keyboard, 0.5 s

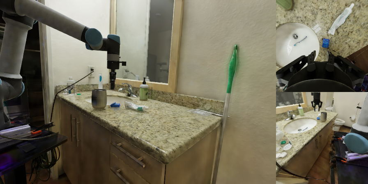R -156 96 853, -2 100 3, 12 3 -99, 44. Camera 222, 1 15 99, 100 -4 0

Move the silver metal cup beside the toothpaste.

> a2 r3 w1 x4
